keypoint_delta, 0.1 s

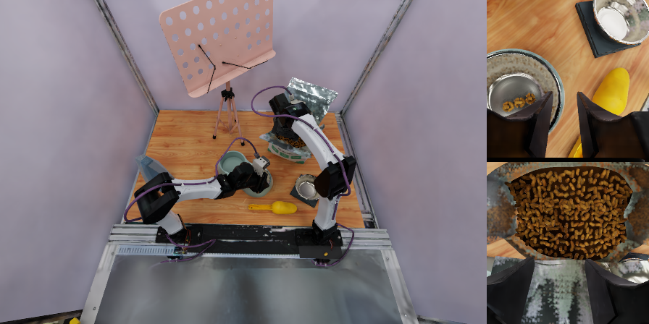R 187 725 574, 27 81 52, 90 -3 -43, 61. L 89 840 392, 77 49 42, 58 -26 -77, 30. Camera 941, -1 86 51, 100 1 0

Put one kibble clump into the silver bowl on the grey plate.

R501496508503499499493504499 L499502499502501497497503504
